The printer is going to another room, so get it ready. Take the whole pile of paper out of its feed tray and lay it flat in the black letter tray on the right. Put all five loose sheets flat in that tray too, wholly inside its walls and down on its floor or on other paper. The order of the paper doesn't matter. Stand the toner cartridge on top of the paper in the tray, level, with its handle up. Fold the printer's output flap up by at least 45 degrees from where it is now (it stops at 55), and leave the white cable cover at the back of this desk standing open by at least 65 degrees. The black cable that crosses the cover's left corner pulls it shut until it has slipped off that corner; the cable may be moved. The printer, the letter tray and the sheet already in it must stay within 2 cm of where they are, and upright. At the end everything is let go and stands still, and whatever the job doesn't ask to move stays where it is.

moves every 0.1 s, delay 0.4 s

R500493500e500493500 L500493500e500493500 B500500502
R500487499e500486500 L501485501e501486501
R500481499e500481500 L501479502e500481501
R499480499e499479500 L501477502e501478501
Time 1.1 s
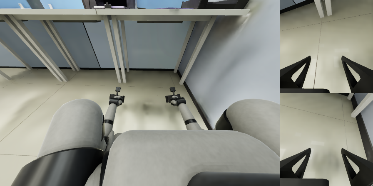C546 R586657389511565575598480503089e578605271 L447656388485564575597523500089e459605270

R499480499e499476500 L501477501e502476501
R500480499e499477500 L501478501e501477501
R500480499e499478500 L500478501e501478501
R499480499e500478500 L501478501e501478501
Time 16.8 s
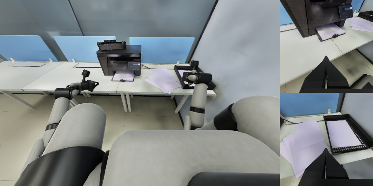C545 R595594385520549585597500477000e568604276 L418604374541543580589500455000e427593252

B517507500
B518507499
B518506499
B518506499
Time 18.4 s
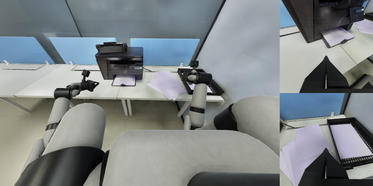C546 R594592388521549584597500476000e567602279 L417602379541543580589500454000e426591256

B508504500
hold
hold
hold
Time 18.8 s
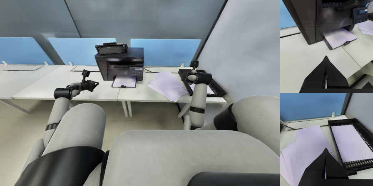C545 R592591387520549585597500477000e565602277 L415602376541543580589500455000e424590253

hold
R486502500501497500500 L506505507
R471505500501494500500 L512511514501499500500
R462507500501492500500 L514514518
R478503499502496500500 L506506513
R479502499502497500500 L506505514501497501500
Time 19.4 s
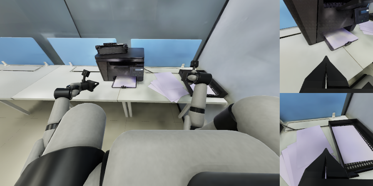C546 R593590385521550584597500477000e566600275 L417600376542543580589500454000e425588253

R471503499502495499500 L508507517501497501500
R462504500502493500500 L514512519
R480502499501497500500e490503495 L506507513
R480502499501497499500 L500498507
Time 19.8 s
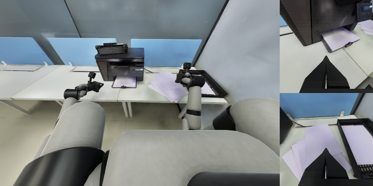C546 R581593385512549586599500486000e564602272 L422606381542543580589499454000e427590257

R469502500502494500500 L496495503
R461505499502492501500 L496497502
R479504499501496500500 L496498501
R478504499501496499500 L496498501
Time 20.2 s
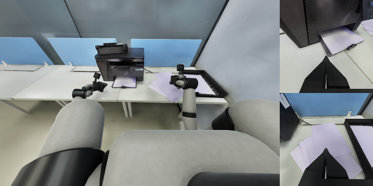C546 R570596385507548587600500493000e561604270 L427611386542542580589498454000e429590260

R472505500502495499500 L496497501
R464509500501493500500e490501495 L498497501
R481508499500497499500e490501496 L498497501
R476505500500496501500 L499497501
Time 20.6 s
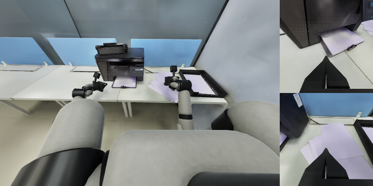C546 R557597385498547588600501502000e559605268 L427610386542542580589498455000e429590261

R469504500501494500500
R462506500501493500500
R478504500501496500500
R479505500501496500500
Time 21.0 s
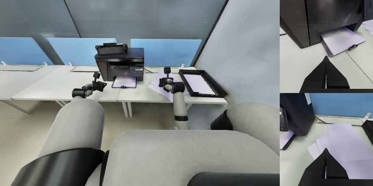C546 R546600385492546588600500509000e556605267 L426610386541543581590499455000e429590261

R471505500502495500500
R463507499501493500500
R478504500501496500500
R479503501502496499500e491499500
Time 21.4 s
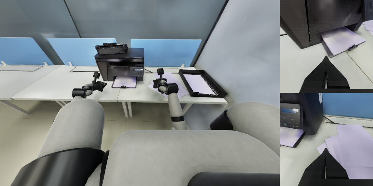C546 R534603385484545588598501518000e555605267 L426610387540542581590499456000e429590261

R470503501502495500500e489498501
R461505499501493501500
R476504500501495501500
R482501501501496500500
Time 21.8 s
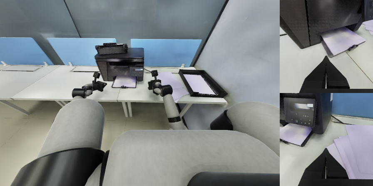C546 R523606386477544587597500526000e553605267 L426610387540542581590500456000e429590261

R481498502502497500500
R479498501501496500500
R485498501501497500500
R489497502
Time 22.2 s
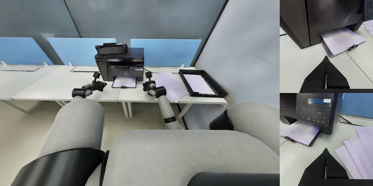C546 R511609385470544585594500533000e551605267 L426610387540542581590500456000e429590261

R489497501502498500500
R491497501
R492497501501498500500
R491497501
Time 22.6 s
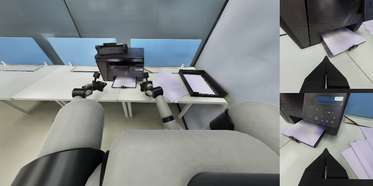C546 R505610385467543584593500537000e550604268 L426610387540542581590500456000e429590261

R491496501502498500500
R493496501
R497496501
R499496501
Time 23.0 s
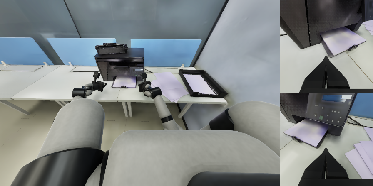C546 R501611385465543583592500539000e549604269 L426610387540542581590500456000e429590261

R498495501
R499496501
R499496501
R499497501
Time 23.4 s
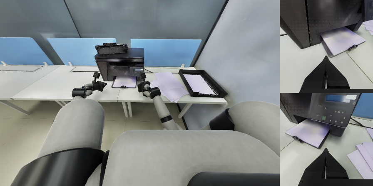C546 R500611385464542583592500540000e549604269 L426610387540542581590500456000e429590261

R499498500
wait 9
R494506508 L506506509
R489513516 L513514519
R487517520 L518517524
R491513521 L516513524501499500500
R495506514 L509504516
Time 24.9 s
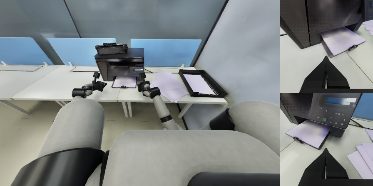C546 R499611386464541583592499540000e548603270 L426610387540543581590500456000e430590262

R499503506 L506503507
R501505504 L502508502
R502510503 L501514501
R502511502 L503514501
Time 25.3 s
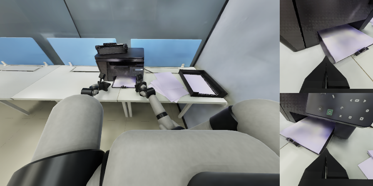C546 R493618393463542583591499541000e545601275 L432617395539543581590500457000e433590268

R500505502 L508507501
R497502502 L512502501
R496499502 L515502500
R495499502 L517501500
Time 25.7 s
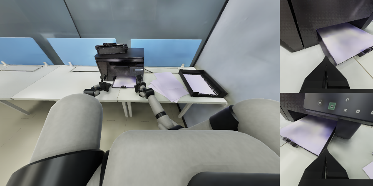C546 R492620394463541583591499541000e544600276 L432621396539543582590501457000e434590270

R495499501 L514501500
R495499501 L509501500
R494499500 L511501499
R492499500 L513502499
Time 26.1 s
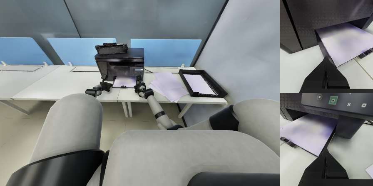C546 R492622395464542583591499540000e543600276 L434621397538542582590502457000e435590271

R492499500 L510502499
R493499499 L508502498
R493499498499498502500 L508502498
R493499498499498502500 L508503498
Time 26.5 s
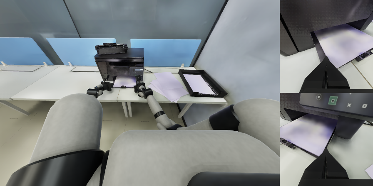C546 R492622395465542584592498539000e542599277 L437620398538542583591502458000e436591271

R493499498499498502500 L507502498
R493499498499498502500 L508502498
R493499498499498502500 L507502498
R493499498499498502500 L506502499
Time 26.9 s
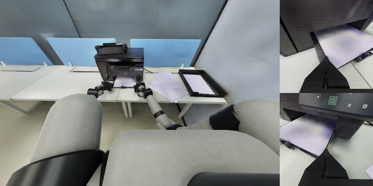C546 R492622395466542584592498539000e542599277 L437620398537542583591502458000e436591271

R493499498499498502500 L506502499
R492499498499498502500 L505502499
R492499498499498502500 L505502499
R492499498499498502500 L505502499
R492499498499498502500 L505502499
R492499498499498502500 L505502499
R492499498499498502500 L505502499
R492499498499498502500 L505502499
R492499498499498502500 L505502499
R492499498499498502500 L505502499
R492497498499498502500 L505499499
R492495498499498502500 L505497499
R492492498499498502500 L505494499
R492490498499498502500 L505492499
R491485497499498502500 L504485499
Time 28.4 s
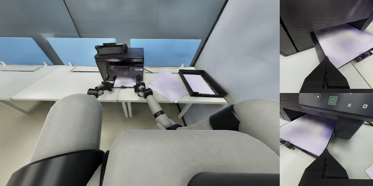C546 R492622396466542584592498539000e542599277 L437620398537542583591502458000e436591270

R490478497500497503500 L502479500
R489474497501497503500 L501474501
R490476497 L497473501
R500486491 L490480492
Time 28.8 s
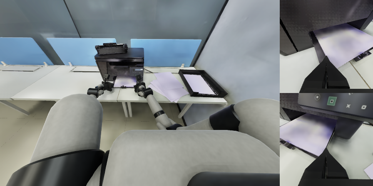C546 R492621395466543584592498538000e542599277 L438620397537544582591502458000e436591270

R500489482 L487481483
R500495471e499512476 L487489473
R504506465497502500500e500514469 L488497467
R503509462497501500500 L488499465
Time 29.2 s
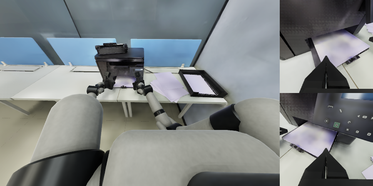C546 R489613394463541583591499541000e541599277 L442613396540542581590500455000e435591268

R503505463 L489498465
R504504464 L489496465
R504505478e505505483 L491497479e498501481
R504505478 L492498479
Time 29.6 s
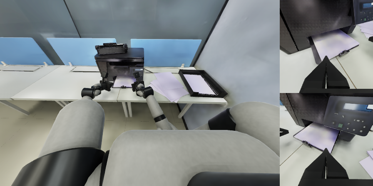C546 R487609383461540583591500542000e542603269 L441610385541542581589500455000e433594259

R504505485 L492499486
R502510491 L492501494
R504514499 L493505500
R503513499 L493505501
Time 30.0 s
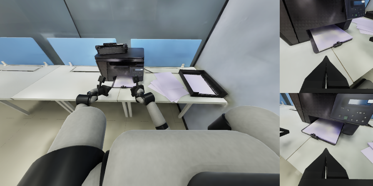C546 R487609372461540583591500542000e544606261 L440610374540542581590500456000e433597248

R511509499 L485502501
R517505498 L477498500
R520502499 L473494500
R518501498 L470491501
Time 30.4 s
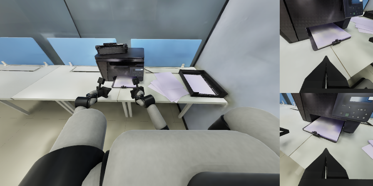C546 R486611369461540583591500542000e545607258 L440612371540542581590499456000e433597245

R511494489498501500535e500502488 L469488492
R505485480499501499535e497501486 L465483484
R499488484499500500526e502500493 L475487488e495495491
R500487486499500500506 L481488487
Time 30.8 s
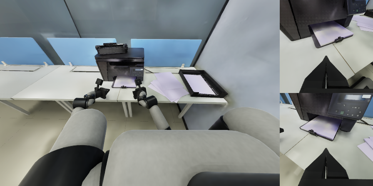C546 R492612369462540583591499542000e547608256 L435614370540543581590499456000e432597244

R504494490 L485487490
R500491492503500495500 L475485486
R499498494504500490500 L474484481
R499498494505499488500e503498499 L468483477
